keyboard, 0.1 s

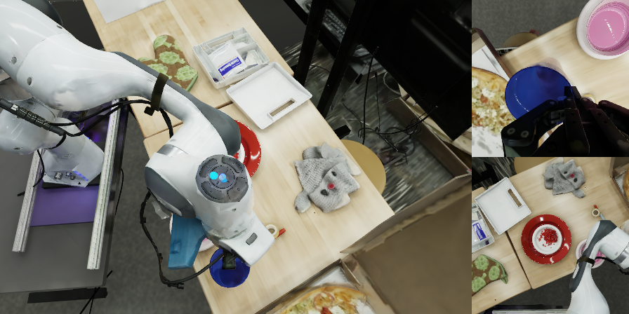R -19 724 139, 0 100 -8, -1 8 100, 5. Camera 915, -1 89 45, 100 1 0

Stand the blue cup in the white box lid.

> d2 w9 x5
